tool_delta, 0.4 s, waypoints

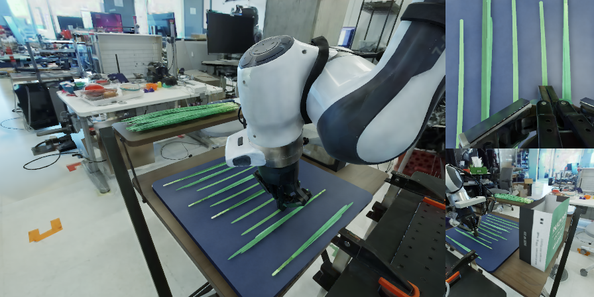R 150 335 385, 29 93 25, 65 0 -76, 5. Camera 361, 2 46 89, 100 -4 0

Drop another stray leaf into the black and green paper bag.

R602483394502489538495
